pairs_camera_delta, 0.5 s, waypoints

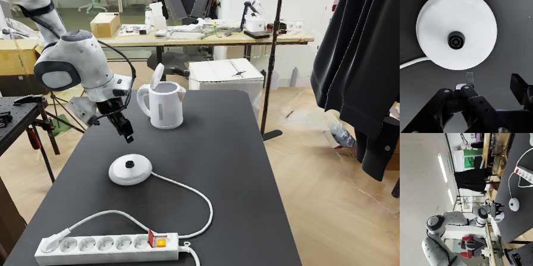R -239 9 932, 18 73 66, -64 -43 64, 52. Camera 624, 0 -84 -55

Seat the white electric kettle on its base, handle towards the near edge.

position x=-46 y=-147 z=+114 rotation rx=+0.6 ry=+29.1 rz=+16.5 grip=+1
